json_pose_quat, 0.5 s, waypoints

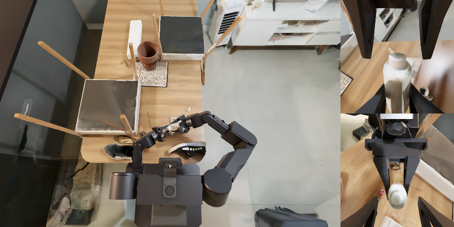R 336 -20 221, -13 83 -54, 80 41 45, 53. L 342 13 176, 59 -73 -35, -79 -42 -44, 26. Camera 50 6 1293, 33 -1 -94, 1 -100 1
{"right": {"position": [0.336, -0.020, 0.221], "rotation": [0.264, -0.367, -0.796, -0.402], "gripper": 0.053}, "left": {"position": [0.342, 0.013, 0.176], "rotation": [0.114, 0.632, -0.525, 0.558], "gripper": 0.026}}

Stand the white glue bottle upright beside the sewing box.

{"right": {"position": [0.334, -0.005, 0.209], "rotation": [0.263, -0.365, -0.801, -0.395], "gripper": 0.047}, "left": {"rotation": [0.113, 0.631, -0.527, 0.557], "gripper": 0.022}}
